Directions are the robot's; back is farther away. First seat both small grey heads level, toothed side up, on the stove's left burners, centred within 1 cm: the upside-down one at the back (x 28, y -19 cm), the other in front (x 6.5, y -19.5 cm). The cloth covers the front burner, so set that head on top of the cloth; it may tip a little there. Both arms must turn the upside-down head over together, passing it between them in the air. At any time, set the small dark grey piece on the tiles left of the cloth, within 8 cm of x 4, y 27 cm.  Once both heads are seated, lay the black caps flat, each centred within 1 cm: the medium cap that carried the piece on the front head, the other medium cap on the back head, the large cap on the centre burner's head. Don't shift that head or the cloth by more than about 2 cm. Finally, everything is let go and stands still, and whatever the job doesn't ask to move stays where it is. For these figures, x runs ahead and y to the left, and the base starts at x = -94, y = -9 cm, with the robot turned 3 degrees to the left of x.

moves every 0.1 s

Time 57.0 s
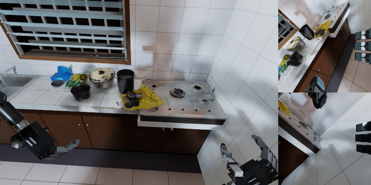C537 R619651337499535594400504498114e616650250 L392653354500539592595528488114e354629296 E500537

B504503500
L502501499 B508505499
L502501499 B512508498
L502501498 B515510498
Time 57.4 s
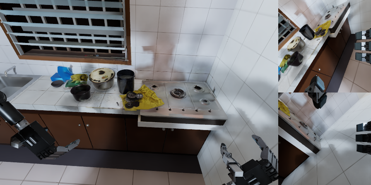C537 R619651337499535594400504498114e616650250 L391652354500539592595528488114e354628296 E500537

L502501498 B516511498
L502501498 B517511497
B517511497
B516511497
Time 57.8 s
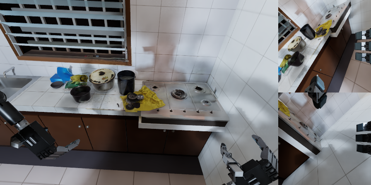C537 R616649338500535594400504498114e613648251 L389650356500539592595528488114e351627298 E500537

B516511497
B516511497
B516511497
B516510497
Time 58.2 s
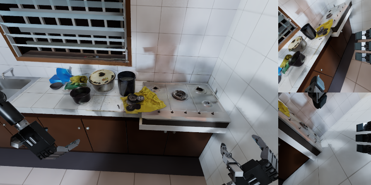C537 R619649340499535594400504498114e615647252 L391650356500539592595528488114e354626298 E500537

B516510497
B516510497
B516511497
B517511497
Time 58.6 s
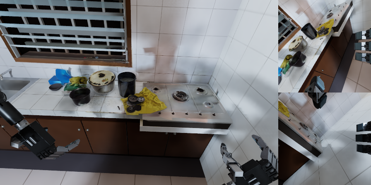C537 R618649336500535594400504499114e614648249 L391650356501539592595528487114e353626298 E500537

B517511496
B517511496
B516511497
B516511497
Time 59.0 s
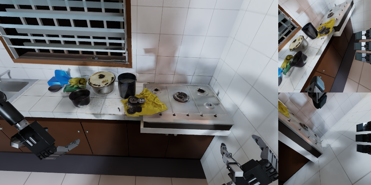C538 R616649338500535594400504499114e611648251 L388651358501539592595528487114e351627300 E500537

B516511497
B516511497
B516511497
B516511497
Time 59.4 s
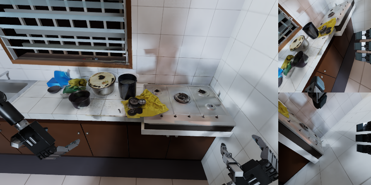C537 R619645339499535594400504498114e615644252 L391647356500539592595528488114e354623298 E500537

B516511497
B516511497
B516511497
B517511497
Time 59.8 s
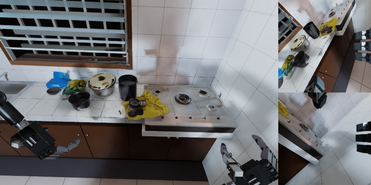C537 R619650336500535594400504499114e615649248 L391651355501539592595528487114e354627297 E500537

B517511497
B517511496
B516511496
B516511497
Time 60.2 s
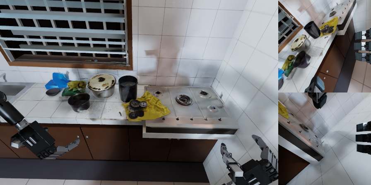C538 R615654333500535594400504499114e611653246 L388655353501539592595528487114e350631295 E500537

B516511497
B516510497
B516511497
B516511497
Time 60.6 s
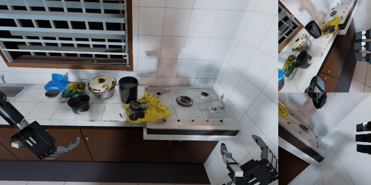C538 R617651337501535594400504499114e612650250 L390652358502539592595528487114e351628300 E500537

B516511497
B516511497
B516511497
B516511497
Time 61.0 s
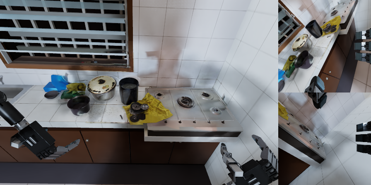C537 R619649339499535594400504498114e615648252 L391651357500539592595528488114e354627299 E500537

B516511497
B517511497
B517511497
B517511497
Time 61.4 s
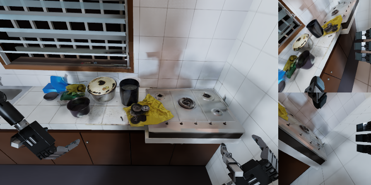C537 R616649340499535594400504498114e613648252 L389650357500539592595528488114e351626299 E500537

B516511496
B516510496
B516510497
B516510497
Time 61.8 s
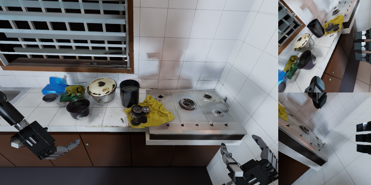C538 R618650335501535594400504500114e613649248 L391652357502539592595528486114e352628300 E500537

B516511497
B516511497
B516511497
B516511497
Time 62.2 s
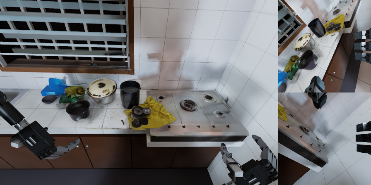C537 R616646338501535594400504500114e612645251 L389647359502539592595528487114e351623302 E500537

B516511497
B516511497
B516511497
B516511497
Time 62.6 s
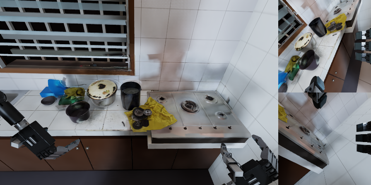C537 R618649339500535594400504498114e614648251 L391650357501539592595528488114e353626299 E500537

B516511497
B516511497
B517511497
B517511496
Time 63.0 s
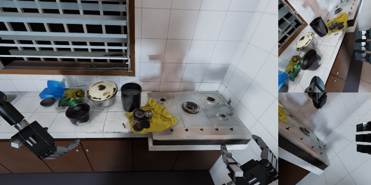C538 R615654341499535594400504498114e611653253 L387655358500539592595528488114e350631300 E500537

B517511497
B516511497
B516511497
B516511497
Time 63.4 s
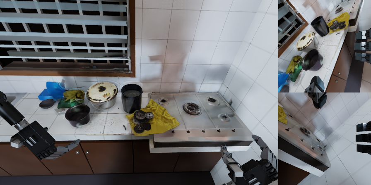C538 R620653335500535594400504498114e617652248 L393654353500539592595528488114e355630295 E500537

B516511497
B516511497
B516511497
B516511496
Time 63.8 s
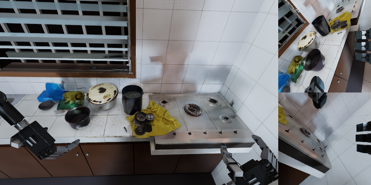C538 R620647335500535594400504498114e616646248 L392649353500539592595528488114e355625295 E500537

B516511496
B516511497
B516511497
B516511497
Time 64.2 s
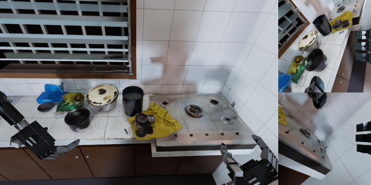C538 R620649337500535594400504499114e616648250 L393650356501539592595528487114e355626298 E500537

B516511497
B516511497
B516511497
B516510497
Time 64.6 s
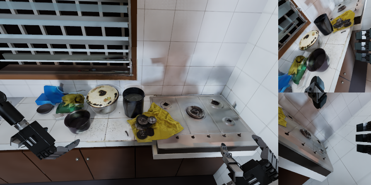C538 R615651336500535594400504499114e611650249 L388652356501539592595528487114e350628298 E500537

B516510497
B516511497
B516511497
B516511497
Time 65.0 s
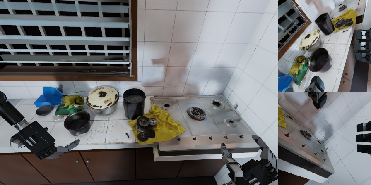C537 R619649339500535594400504498114e615648251 L391650357501539592595528488114e354626299 E500537

B517511496
B517511496
B516511497
B516511497
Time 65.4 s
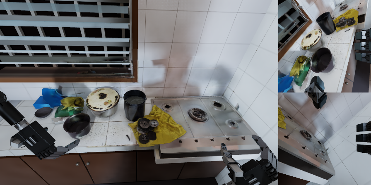C537 R619653337500535594400504498114e615652250 L391654355501539592595528488114e354630297 E500537

B516511497
B516511497
B516511497
B516511497
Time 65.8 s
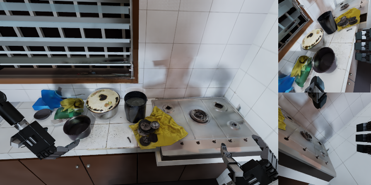C538 R617649338500535594400504499114e613648251 L389650357501539592595528487114e352626299 E500537

B516511497
B516511497
B516511497
B516511497
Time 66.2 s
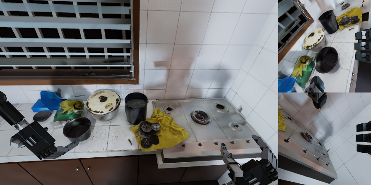C537 R617649340500535594400504498114e613648253 L389650358500539592595528488114e352626300 E500537

B516511497
B516511497
B516511497
B516511497
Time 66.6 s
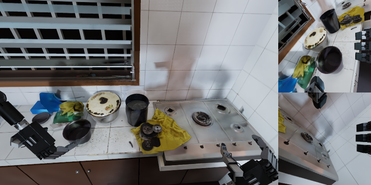C537 R621646342500535594400504498114e617645255 L393647359500539592595528488114e356623302 E500537

B516511496
B516511497
B516511497
B516511497
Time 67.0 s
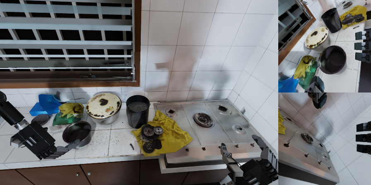C537 R618649341500535594400504499114e614648254 L390650360501539592595528487114e352626302 E500537

B516511497
B516511496
B517511497
B517511497
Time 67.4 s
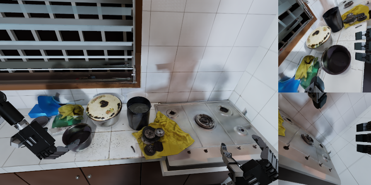C538 R617650338500535594400504499114e613649251 L389651358501539592595528487114e352627300 E500537

B517511497
B516511497
B516511497
B516511497
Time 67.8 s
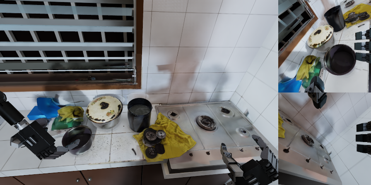C537 R622647339499535594400504498114e618646252 L394649357500539592595528488114e357625299 E500537

B516510496
B516511496
B516511497
B516511497
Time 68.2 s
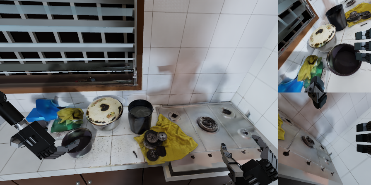C537 R618647339500535594400504498114e614646252 L390649357500539592595528488114e353625299 E500537

B516511497
B516511497
B516511497
B516511497
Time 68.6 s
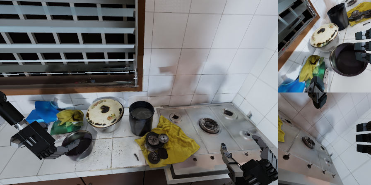C538 R617650337499535594400504498114e614649250 L390651354500539592595528488114e353627296 E500537

B516511497
B516511497
B516511496
B516511496
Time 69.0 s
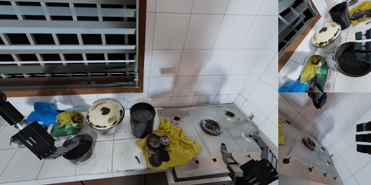C538 R616649338500535594400504498114e612648251 L388650356500539592595528488114e351626298 E500537

B516511497
B516511497
B516511497
B516511497
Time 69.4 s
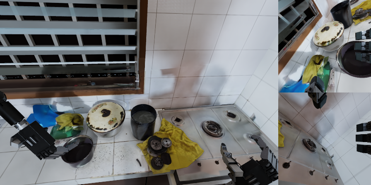C538 R617650338500535594400504498114e613649251 L389652356501539592595528488114e352628299 E500537

B516511497
B516511497
B516511497
B516511497
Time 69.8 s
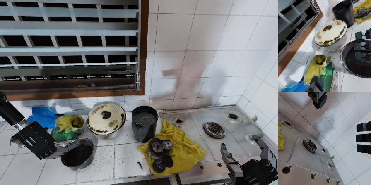C538 R617650337500535594400504499114e613649250 L390651356501539592595528487114e352627299 E500537

B512508497
B508505498
hold
hold
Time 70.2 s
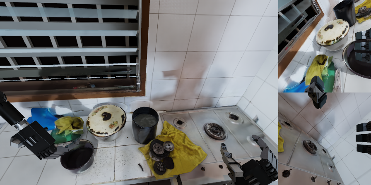C538 R619650338500535594400504498114e616649250 L392651355500539592595528488114e354627297 E500537

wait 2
R499500502e500500501
R497500508499497500500e502500502
R493500516498494500500e505500503
R490501523497492499500e507500506
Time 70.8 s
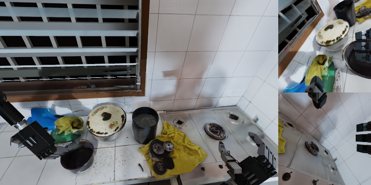C538 R618651342494538593400503493114e617649251 L392651355500539592595528488114e354627297 E500537

R486500530496489499500e509499508
R481500534495487498500e511499508
R476500537494485497500e512499510
R471500538493483496500e514498511
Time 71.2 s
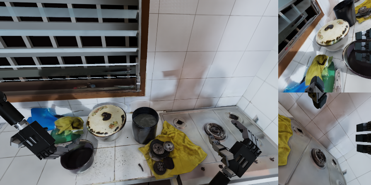C538 R609651357477546586404505472114e622648255 L392651355500539592595528488114e354627297 E500537

R466501538493482494500e515497513
R461501536492481492500e516497514
R458503532491480491500e517496513
R455506528491480489500e517495514
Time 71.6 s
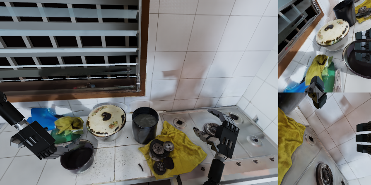C538 R591652372460560569418510444114e629647260 L392651355500539592595528488114e354627297 E500537

R454509522491480487500e518494515
R454512516491480486500e519493514
R457516510490481484500e519493513
R459520503490481482500e519492511
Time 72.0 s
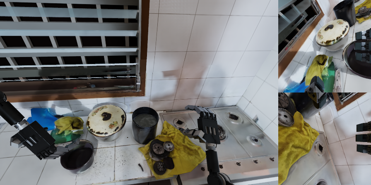C538 R571659378458578546441516421114e637644266 L392651355500539592595528488114e354627297 E500537

R464523498491482481500e518491511
R471526493492483481500e517491511
R477528490492484481500e517491510
R483530487492486480500e516491509
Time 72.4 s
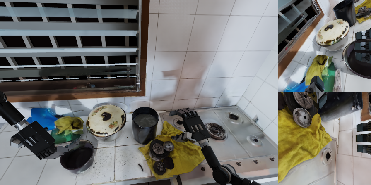C538 R559670375474593526468517407114e645640271 L392651355500539592595528488114e354627297 E500537

R489530485493487481500e515491508
R495528485494488482500e514491507
R500526485494490483500e512492506
R503524486495492485500e510493505
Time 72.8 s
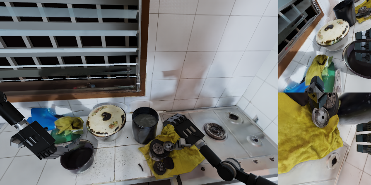C538 R557682368496599514489514402114e650637273 L392651355500539592595528488114e354627297 E500537

R504520488496493488500e509494504
R505516490497495490500e507495503
R505511493498496492500e505496502
R502506496498498497500e503498501
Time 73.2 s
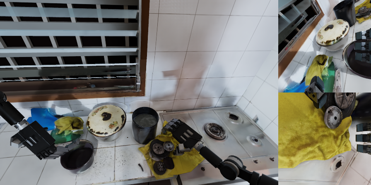C538 R558689364509599510499510401114e653635274 L392651355500539592595528488114e354627297 E500537

R502502499e501499500
hold
hold
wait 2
R497503501499501499469
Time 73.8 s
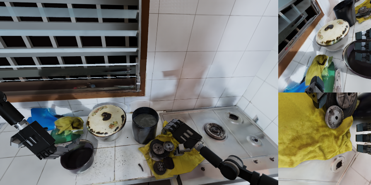C538 R559689364510599510498510401097e653635274 L392651355500539592595528488114e354627297 E500537

R495505503499502499469
R494504502499502499505
R496503500
R498504500
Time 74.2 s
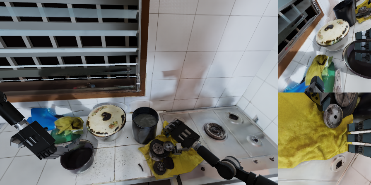C538 R557690365512599509496510401083e650637273 L392651355500539592595528488114e354627297 E500537

R499505500499501500500
R498504501
R498504501499501500500
R499504500
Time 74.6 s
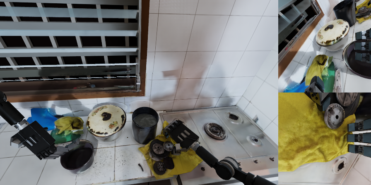C538 R557692365512599508495508400083e648638273 L392651355500539592595528488114e354627297 E500537

R498503500499501499500
R499503500
R499503499
R500503500
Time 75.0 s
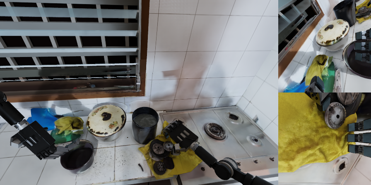C538 R557694365513599506494507400083e647639273 L392651355500539592595528488114e354627297 E500537

R499502500
R499502500
R500502500
R500502500
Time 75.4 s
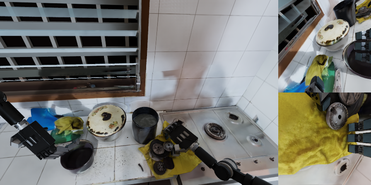C538 R556695365513599506494507400083e647639273 L392651355500539592595528488114e354627297 E500537

R499503500
R499503500
R500502500
R500502500
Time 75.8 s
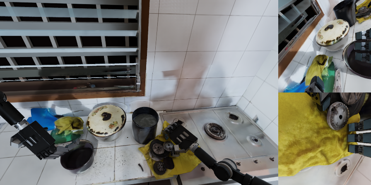C538 R556696365513599506494507400083e646639273 L392651355500539592595528488114e354627297 E500537

R500502500
R500502500
hold
hold
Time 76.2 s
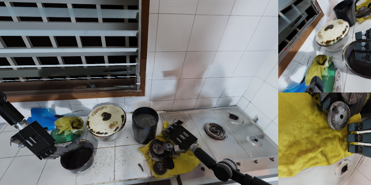C538 R556697365513599506494507400083e646639273 L392651355500539592595528488114e354627297 E500537

hold
hold
R499500500500500500477
R499500500500500500477
hold
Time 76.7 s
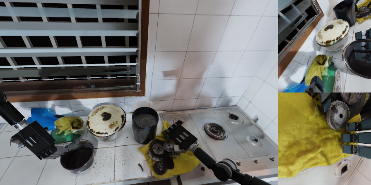C538 R556697365513599506494507400060e646639273 L392651355500539592595528488114e354627297 E500537

hold
hold
hold
hold
R501494500
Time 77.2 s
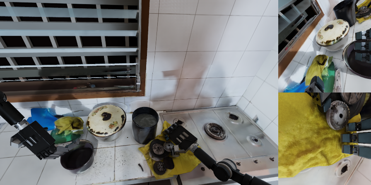C538 R556696365513599506494507400060e646639273 L392651355500539592595528488114e354627297 E500537

R502488500
R502486501
R502487501
R502487500
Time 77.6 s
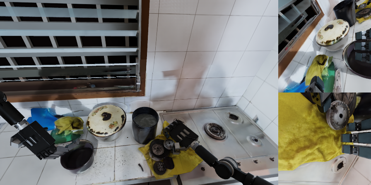C538 R556690365513599507494507400060e647639272 L392651355500539592595528488114e354627297 E500537

R502486500
R502489500
R501495499
hold
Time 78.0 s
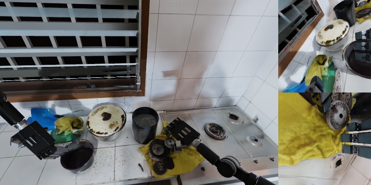C538 R557686365513599507494507400060e648638270 L392651355500539592595528488114e354627297 E500537

hold
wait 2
R510503500500502501500e505498498
R536508501500506501500e520490493
R564512501500510501500e534480489
